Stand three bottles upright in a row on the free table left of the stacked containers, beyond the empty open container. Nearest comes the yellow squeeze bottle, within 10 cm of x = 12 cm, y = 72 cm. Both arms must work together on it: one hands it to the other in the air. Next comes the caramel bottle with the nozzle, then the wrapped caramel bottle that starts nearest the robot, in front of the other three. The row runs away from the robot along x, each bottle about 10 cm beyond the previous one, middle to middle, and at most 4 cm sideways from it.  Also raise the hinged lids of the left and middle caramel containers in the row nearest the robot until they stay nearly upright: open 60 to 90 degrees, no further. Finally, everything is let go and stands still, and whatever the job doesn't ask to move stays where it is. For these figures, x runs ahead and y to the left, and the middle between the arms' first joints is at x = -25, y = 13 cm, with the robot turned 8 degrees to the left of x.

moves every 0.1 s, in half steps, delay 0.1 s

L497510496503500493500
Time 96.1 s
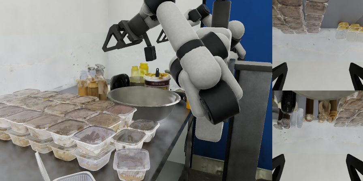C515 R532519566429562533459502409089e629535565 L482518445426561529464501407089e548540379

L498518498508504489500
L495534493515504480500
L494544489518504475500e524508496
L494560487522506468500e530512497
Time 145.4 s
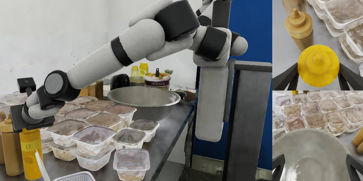C515 R512537581438548438429500571089e605468566 L424573419456562565583500556054e523498384

L497500492
L499500496
L499500496
hold
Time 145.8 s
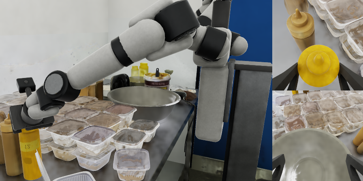C515 R512537581438548438429500571089e605468566 L423573419455562565582500557054e523498384

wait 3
L500508500500498500490
L500518500500496500490
L500526500500494498490
L500532502502494498490
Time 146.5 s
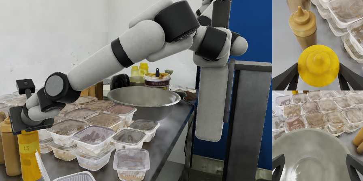C515 R512537581438548438429500571089e605468566 L423575418453562563581501559054e523499384

L502526502
L502516502500496500490
L500506502500498500521
L501502504500500500521
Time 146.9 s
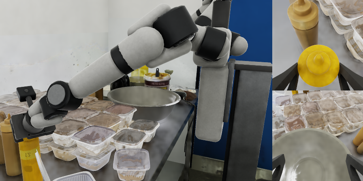C515 R512537581438548438429500571089e605468566 L423579418452562562579500561054e522501384

L503500506500502500519
L503500506
L503502504
L503502504
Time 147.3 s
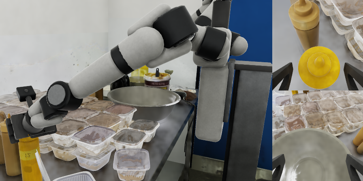C515 R512537581438548438429500571089e605468566 L423579418451561562579501562073e522501384

L503502504
L503502504
L503502504
L503502504
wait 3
L507486491500498498500
L515474481502496498500
L521450462502492498500
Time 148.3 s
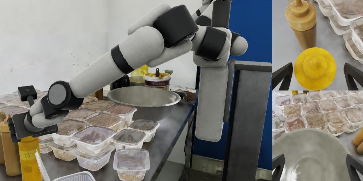C515 R512537581438548438429500571089e605468566 L424578418452562562579499562073e523499384

L523432452502488498500
L553428460509484493500
L580436470518480487500
L602472495523482480500
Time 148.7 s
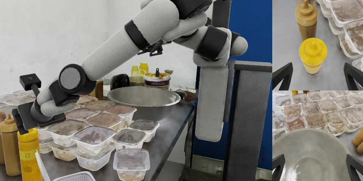C515 R512537581438548438429500571089e605468566 L433568411450561561572491569073e530486385

L606496516525482480500
L607514538529484479495
L604520543529486479495
L598522546527486480491e517474516
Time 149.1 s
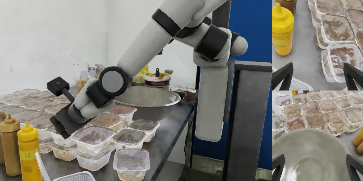C515 R512537581438548438429500571089e605468566 L457570416452557567560466572070e539475388

L594524548527486480495e508480515
L599536550527486478492
L601544549527484476495
L590536559527486478492
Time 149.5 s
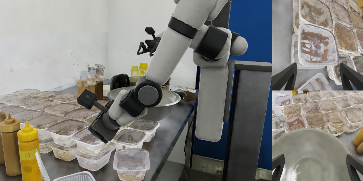C515 R512537581438548438429500571089e605468566 L477577428454551573546443569060e541473389

L589536563527486478495
L589540565527488476492
L592542571526488474495
L588540574524488472494
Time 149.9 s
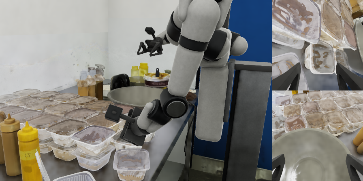C515 R512537581438548438429500571089e605468566 L494583439455546577531427562050e540476388

L588542576522488470500
L585542578518488469500
L585544580515488467500
L569538579514486470500
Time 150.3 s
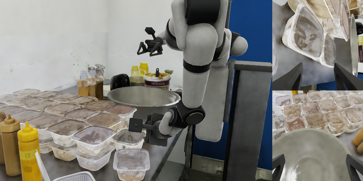C515 R512537581438548438429500571089e605468566 L514592456458543580507413550045e534490385

L554536575510482472500
L514530554507480483500
L485526537505478491500
L472522516500482498500
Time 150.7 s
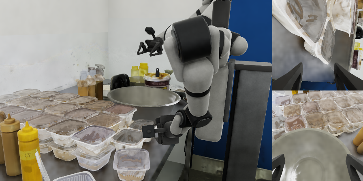C515 R512537581438548438429500571089e605468566 L521599469455543578488410543045e531507382

L477516508498488500500
L490512498496494501500
L495510495
L499510492
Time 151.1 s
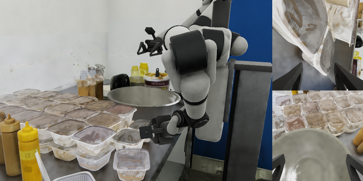C515 R512537581438548438429500571089e605468566 L517600472449543575485410541045e530513382

L499508492e495494507
L497508492e495494507
L490500498
L494498501
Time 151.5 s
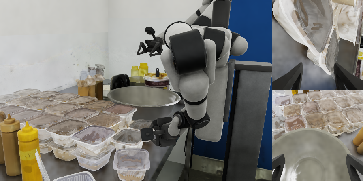C515 R512537581438548438429500571089e605468566 L517602470449545574485411543045e530513382

L506502499
L506502499
L500500498
L501502496
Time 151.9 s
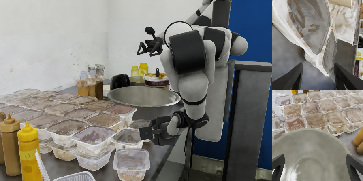C515 R512537581438548438429500571089e605468566 L517601471449544574485411542045e530513383

L501504496
hold
hold
hold
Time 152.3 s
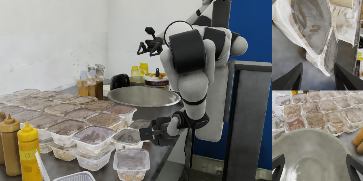C515 R512537581438548438429500571089e605468566 L517601470449544574485411543045e530513383

hold
L496508503502498502500
L490516503505496503500
L489520506507496503500
L487518506507494503500
L479510509507492503500
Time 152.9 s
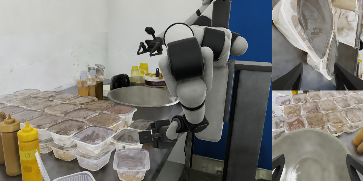C515 R512537581438548438429500571089e605468566 L515604471446541574485409540045e529517383

L472504514507492505500
L475498512505494505500
L489500506
L492498503
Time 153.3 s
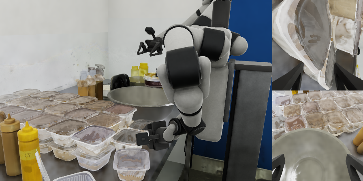C515 R512537581438548438429500571089e605468566 L511605473442537572486408536045e528522384

L490496503
L492494503
L492494503e493490505
L492490503e491488505
L492490503
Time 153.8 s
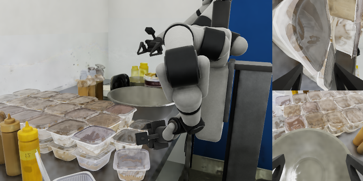C515 R512537581438548438429500571089e605468566 L511604473442537572485408536045e528521384

L490490503
L496492503
L498490502
L498486502
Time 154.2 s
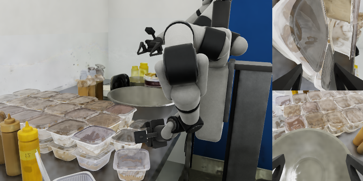C515 R512537581438548438429500571089e605468566 L510603474441536572486407535045e527520385

L496482503
L496480501
L498490502
L498500502
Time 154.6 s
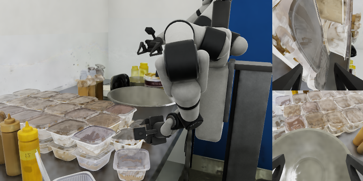C515 R512537581438548438429500571089e605468566 L509600474441536572486407535045e527518384

L496506503
L494508503
L490510503
L491510505
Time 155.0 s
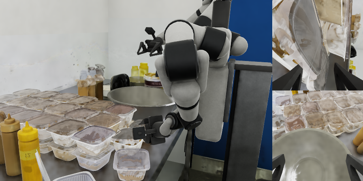C515 R512537581438548438429500571089e605468566 L508600474441536572487407535045e527518384

L493498507498504500500
L495486505494508501500
L489462508495510505500
L487446506497512509500
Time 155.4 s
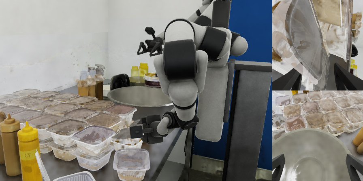C515 R512537581438548438429500571089e605468566 L506599476442536573489408537045e527516385

L479442509498512510500
L475448508496512511500
L470450513496514511500
L464456514496514511500
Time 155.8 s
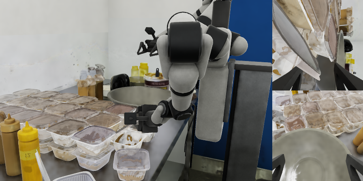C515 R512537581438548438429500571089e605468566 L502588478446533577498408539045e528507384

L460462514496512511500
L464472516495510509500
L477484512495508505500
L487490508496506503500e498482510
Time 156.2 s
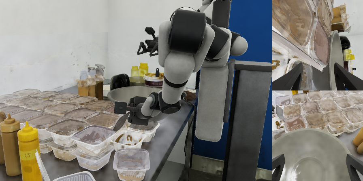C515 R512537581438548438429500571089e605468566 L495582480450532581508409541045e529502384

L493496505496506501500e498482510
L487490510499508504500
L492488511
L499498504
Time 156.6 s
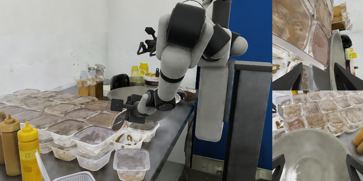C515 R512537581438548438429500571089e605468566 L493581481452533581510410543045e529499385

hold
hold
L516500496502504500500
L530502487504504501500
L555506477506506501500
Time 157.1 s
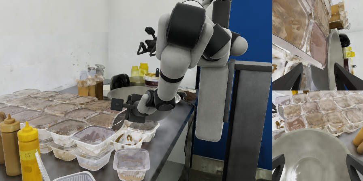C515 R512537581438548438429500571089e605468566 L495580481453531583511409541045e529499385

L570510469506506499500
L572520445503502495500
L571532422501498494500
L557542398497494492500
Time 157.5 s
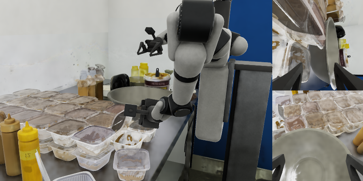C515 R512537581438548438429500571089e605468566 L509583474457528586511407535045e534496384

L544542392495492493500
L533536386491488491500
L537534385490486487500
L533528384490486487500
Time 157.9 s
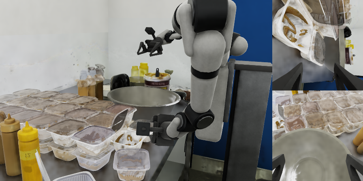C515 R512537581438548438429500571089e605468566 L517590453453532582504408538045e539491383

L533524382488486488500
L528520380488486488500
L526520379488486486500e494478511
L510520391490488487500e483488509
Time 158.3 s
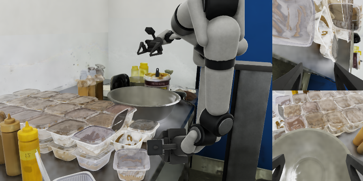C515 R512537581438548438429500571089e605468566 L522595429449542575493411545045e543485384

L503524402492488485500
L489528451500492488500
L465530495507496495500
L469522525512500498500
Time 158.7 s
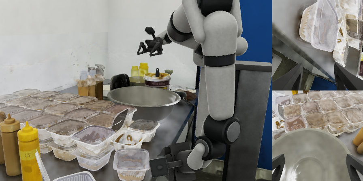C515 R512537581438548438429500571089e605468566 L520600413447549569483414547045e540486385

L486514528510502499500
L498508510
L498504502
hold
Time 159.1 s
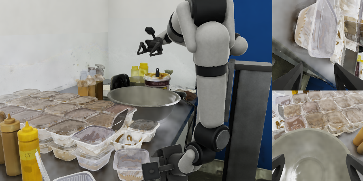C515 R512537581438548438429500571089e605468566 L517603417447545572483411543045e537490384

hold
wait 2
L494506503502500502500
L491510505504500501500
L489514510507500503500
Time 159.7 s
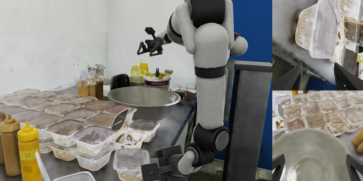C515 R512537581438548438429500571089e605468566 L517603417447544573483411542045e537491384

L489514510505500503500
L479510521507502505500
L464504532507502509500
L471500525505500507500
